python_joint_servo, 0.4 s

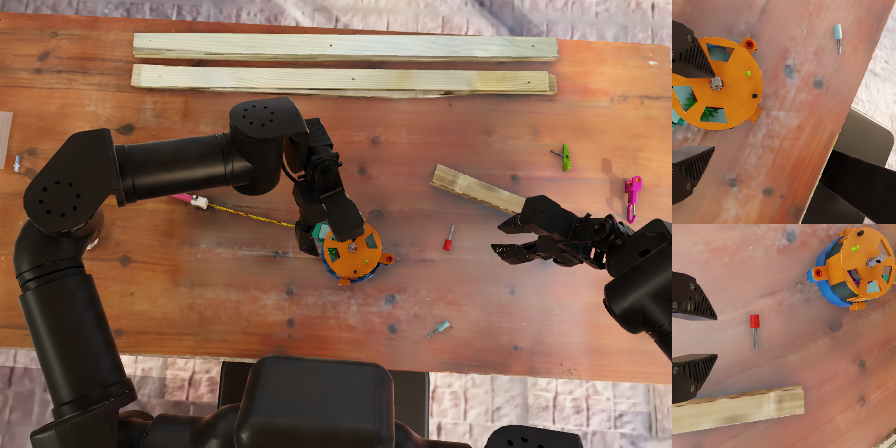R joints -59 -98 67 -128 -45 37 49, 366 -319 117, 14 40 -91, 95 -32 0, 32. L joints -103 26 -111 -98 28 1 -73, 337 -3 123, -31 -15 -94, -45 89 0, 65. Camera 141 -22 1122, 22 2 -97, 7 -100 0
right.servo_j([-1.034, -1.703, 1.173, -2.238, -0.781, 0.652, 0.862])
right.gripper.move(0.032)
left.servo_j([-1.792, 0.461, -1.934, -1.709, 0.483, 0.018, -1.278])
left.gripper.move(0.065)

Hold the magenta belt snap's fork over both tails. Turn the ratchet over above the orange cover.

right.servo_j([-1.073, -1.723, 1.237, -2.007, -1.068, 0.773, 0.572])
left.servo_j([-1.912, 0.844, -2.038, -1.989, 0.418, 0.117, -1.246])
left.gripper.move(0.067)
